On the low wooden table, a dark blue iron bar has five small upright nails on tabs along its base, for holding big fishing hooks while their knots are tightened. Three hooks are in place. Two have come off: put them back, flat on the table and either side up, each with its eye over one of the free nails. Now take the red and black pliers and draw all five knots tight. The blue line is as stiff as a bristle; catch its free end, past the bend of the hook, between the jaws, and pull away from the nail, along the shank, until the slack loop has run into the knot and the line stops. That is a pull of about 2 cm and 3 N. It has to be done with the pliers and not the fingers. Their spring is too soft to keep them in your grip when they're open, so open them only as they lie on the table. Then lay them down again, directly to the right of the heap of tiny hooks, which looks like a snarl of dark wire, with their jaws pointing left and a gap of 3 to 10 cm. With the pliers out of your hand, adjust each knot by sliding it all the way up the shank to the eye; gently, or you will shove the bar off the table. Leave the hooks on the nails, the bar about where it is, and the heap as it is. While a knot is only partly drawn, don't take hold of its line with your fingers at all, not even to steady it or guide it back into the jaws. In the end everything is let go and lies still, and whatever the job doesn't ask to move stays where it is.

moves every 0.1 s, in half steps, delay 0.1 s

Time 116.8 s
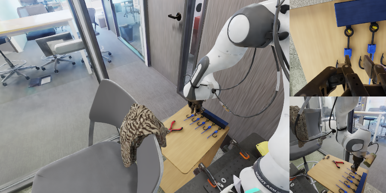C541 R563697416496600497550499413028e579535359

R494518513
R496510506
R497504503
hold
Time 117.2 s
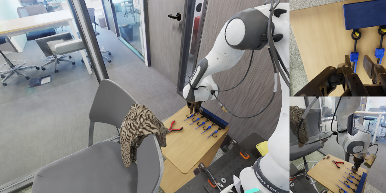C541 R563700418496600498550500413028e579538362

R499494498
R501494497
R501494496
R501494496
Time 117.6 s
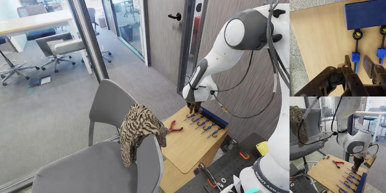C541 R562700419496600498549500413028e579538362

R501494496
R501494496
R501494496
R501494496
R501494496
R501494496
R501496496
R502496493
R502498493
R501500496
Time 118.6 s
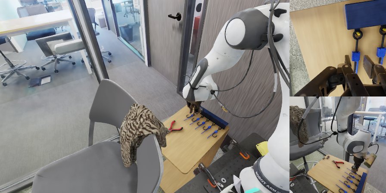C541 R562699419496600498549500413028e579538362

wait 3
R500508500
R500514500
R500522500
R500528500500502500500
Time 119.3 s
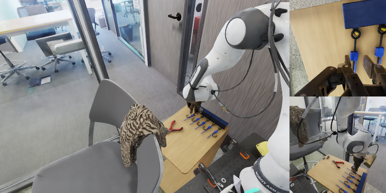C541 R562699418496600498549500413028e579538361

R499528503
R499526504
R498522507
R497520510
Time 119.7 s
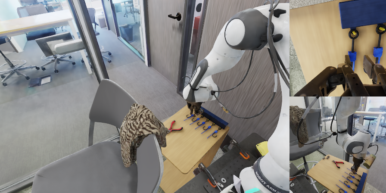C541 R563700417496600497549499413028e579538362

R497518510
R497518510
R498518511
R498514511
R498510511
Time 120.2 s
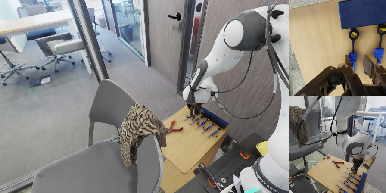C541 R563702417496600497549500413028e578539363

R499504509
R499500504
hold
hold
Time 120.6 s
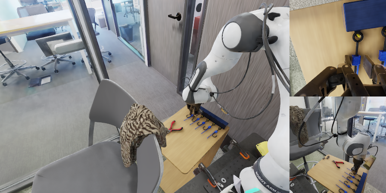C541 R562703418496600498549500413028e578541364

hold
hold
hold
hold
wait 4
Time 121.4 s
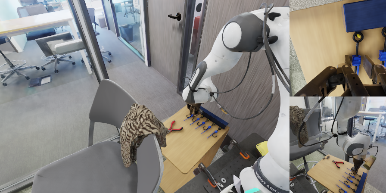C541 R562703418496600498548500412028e578541364

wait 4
R501498497500500500472
R501498497500500500472
R504498499500498500476
R506498500500498500486
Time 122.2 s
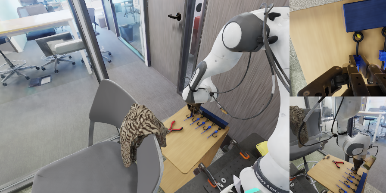C541 R562703418496600498548500412014e578541364

R512498504500498500486
R519498506500498500486
R523498511
R526498514
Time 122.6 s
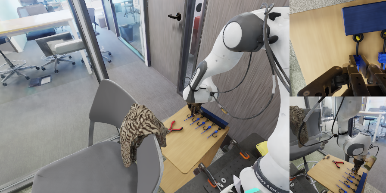C541 R564703419496600498548500413014e579541364

R527498516
R527498518
R525500517
R522500514500498500490
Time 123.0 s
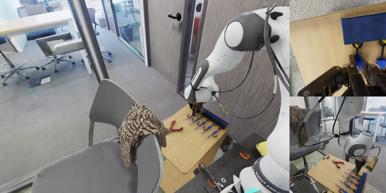C541 R566703420495600499549501413014e581541364

R517502511
R512502509
R511502507
R509502507
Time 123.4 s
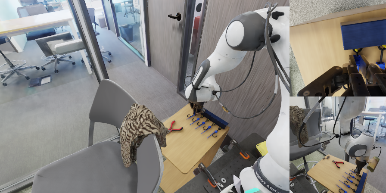C541 R568703421495600499549501413014e582541364

R509502507
R508502506
R506502506
R504502505
hold
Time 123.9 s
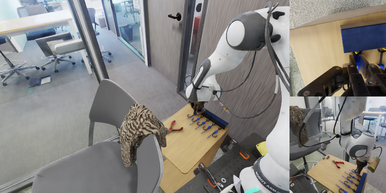C541 R568703421495600499549501413014e582541365

hold
hold
R503504501
R502504499
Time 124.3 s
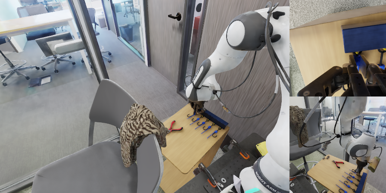C541 R568702421495600498550501413014e582541365

R502504499
R502504499
R502504499
R502504499
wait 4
R499498498499500498514
R499496496499500498514
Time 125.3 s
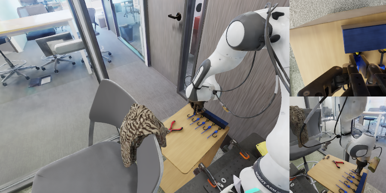C541 R568703421495600498550501413014e582541365

R499486498499500498514
R494478496500500500505
R487468492
R483460489
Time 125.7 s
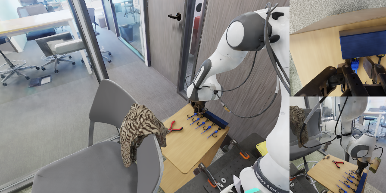C541 R571703422496600498549500413028e583541365

R486460467
R490464442498496501500
R493476420
R492484412500494500500
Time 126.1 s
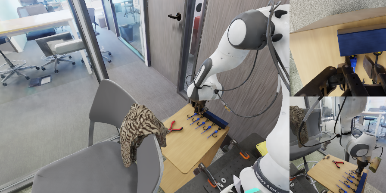C541 R571701420496600498549500413028e583540364

R490488423501494502500
R489488438503494501500
R485488457501494502500
R484486474503494503500
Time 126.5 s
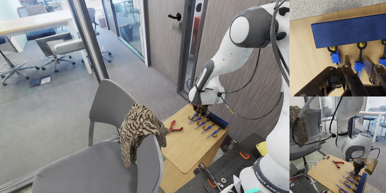C541 R572702412497600497550499413028e583538362

R482492485505494502500
R481498488505494502500
R483500487505494502500
R483502489503494503500
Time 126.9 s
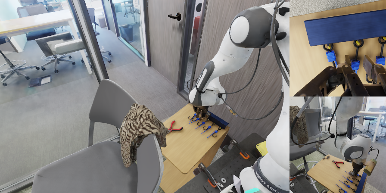C541 R572703410497600497550498413028e583538363

R483500489503496503500
R482498491503496503500
R483496493505496502500
R482494496505496502500
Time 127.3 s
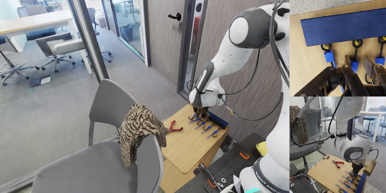C541 R572704410497600496550498414028e583538363

R482494496505496502500
R485494493503496503500
R491494493
R498494494
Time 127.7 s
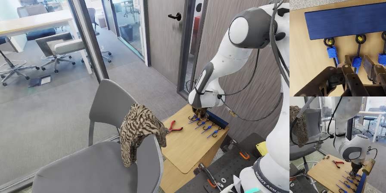C541 R570704410496600498552500414028e583538363

R501494497
R502494499
R502494499
R502494499
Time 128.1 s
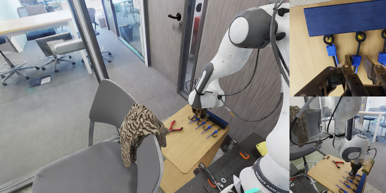C541 R570704409496600498552501415028e583538363

R500494500
R499494498
R497496499
hold
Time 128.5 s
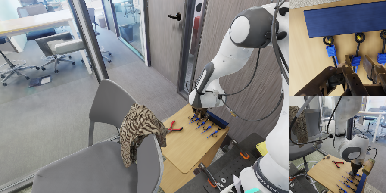C541 R570703409496600499552501415028e583538363

hold
hold
hold
R500500500500500500472
R500500500500500500472
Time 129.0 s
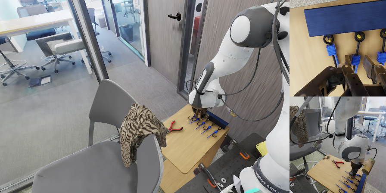C541 R570703409496600499552501414026e583538362

R502500499500500500476
R504502501500502500486
R510502505500504500486
R517502507499506498486
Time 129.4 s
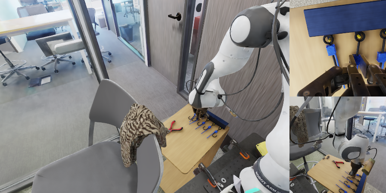C541 R570703409496600499551501414014e583538362

R523502511497508499490
R528502513497508499490
R531504515497510499490
R535504515497510499490
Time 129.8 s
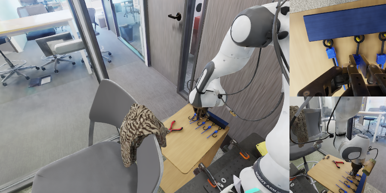C541 R571702410495600499550501413014e584538363

R532506512497510499490
R527506510497508499490
R522506507497506499490
R517508505496504499490
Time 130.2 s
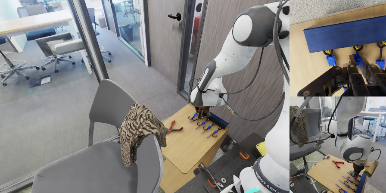C541 R574702412495600500547502412014e585538363

R514508504
R511508502
R511508502
R511508502
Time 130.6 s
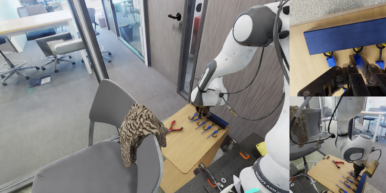C541 R574702412495600499546502411014e586538363

R511508502
R509508501
R506508500
R506508498
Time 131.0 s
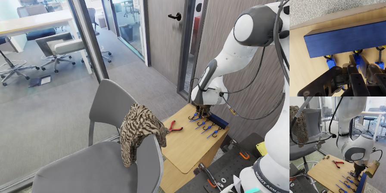C541 R575702412495600498546501411014e586538363

R506508498
R504508499
R504506499
R504506499
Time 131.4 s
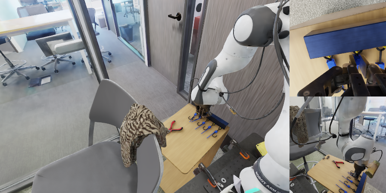C541 R575702412495600498545500411014e586538363

R504504499
R506504498
R508502499
R508502499
R508502499
R508502499
R508502499
R508502499
R508502499
R508502499
R508502499
R504500499501500497514
R499500498501500497514
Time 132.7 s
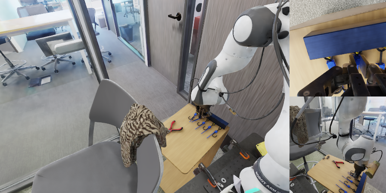C541 R575703412495600498545500411014e586538363

R499490498501500497514
R493478498502500499505
R484466497
R482458496
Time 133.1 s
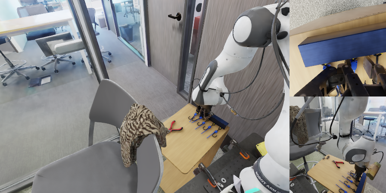C541 R578703412496600497544499410028e587538364

R485458476503492501500
R488460453503486501500
R490472436504482501500
R493482424504480501500
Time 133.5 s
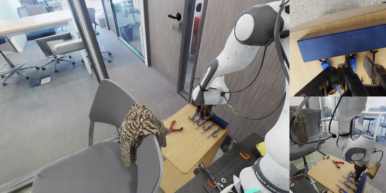C541 R578702410496600496546499411028e587537362

R490486440506482500500
R487486456505486502500
R483484474505490502500
R483484487505492502500
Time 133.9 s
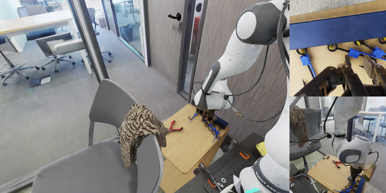C541 R579702402497600496550498414028e587536361

R481492490505492502500
R481500490505492502500
R481502490505492502500
R481504490505492502500
R481504490505492502500
R481504490505492502500
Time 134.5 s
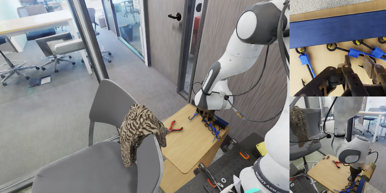C541 R579703402497600496551498414028e587536361

R481504490505492502500
R481504490505492502500
R481504490505494502500
R481504490503494503500
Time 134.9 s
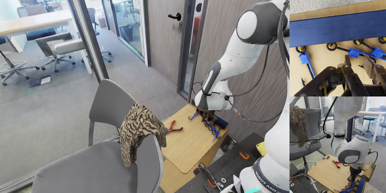C541 R579703402497600497552499414028e587536361

R482504491
R482504491
R482504491
R482504491
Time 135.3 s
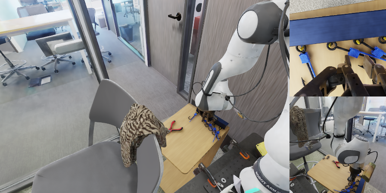C541 R579703402496600497552500415028e588536362

R482504491
R480504492
R479502495
R473502495
R465502495
R457502498
R449502501
R444502503
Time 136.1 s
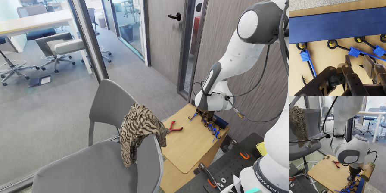C541 R578702401496600497553500415028e587536361

R439502507
R436502510
R438500515
R445498525
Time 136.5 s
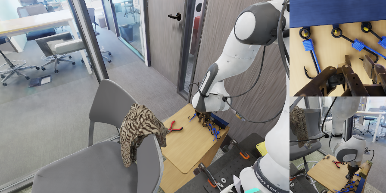C541 R572703401496600497554500416028e585536361

R449498529
R456498530
R459498529
R467498526
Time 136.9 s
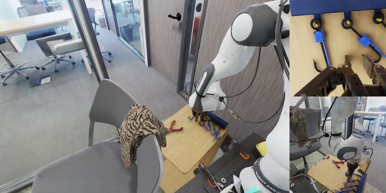C541 R568703403495600498555501416028e582536361

R472500523
R477498519
R481498517
R482498515
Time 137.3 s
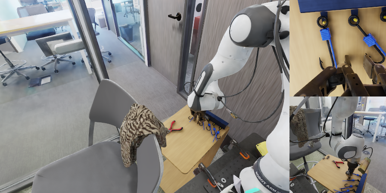C541 R566703404495600498555501416028e582537361

R482498515
R482498515
R485498512
R490496508
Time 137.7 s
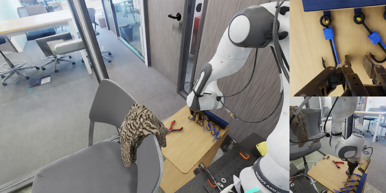C541 R565703405495600498554501416028e581537361

R496496506
hold
R504498501
hold
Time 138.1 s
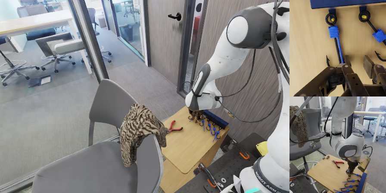C541 R563703406496600498554501416028e580537361

hold
hold
hold
hold
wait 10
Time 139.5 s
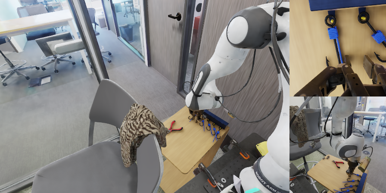C541 R564703406496600498554501416028e580537361

hold
hold
R497498499
hold
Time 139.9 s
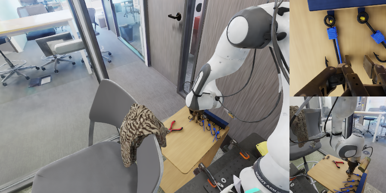C541 R564703406495600498554501416028e580537361

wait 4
R501482502
R501468502
R503454501
R504446499
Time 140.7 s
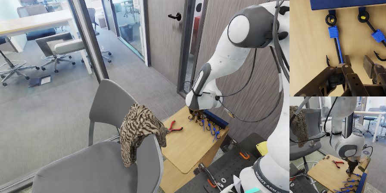C541 R564701406495600498554501416028e580536360

R518458496499486498500
R532472493499472498500
R558488490501448497500
R579498489501430497500
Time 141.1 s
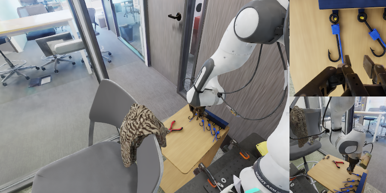C541 R565696406495600499560502420028e582532357

R577504490502430499500
R568508493502436499500
R537514498503458501500
R513520500504474501500
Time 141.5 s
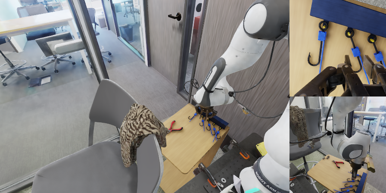C541 R576696405496600497582502443028e589531358

R496518501504486501500
R491518503504492501500
R491526505504494499500
R496534506504496499500
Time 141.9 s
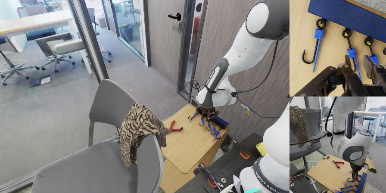C541 R577697404495600497586502449028e591532359

R496540508
R496546508
R496540512
R497532516
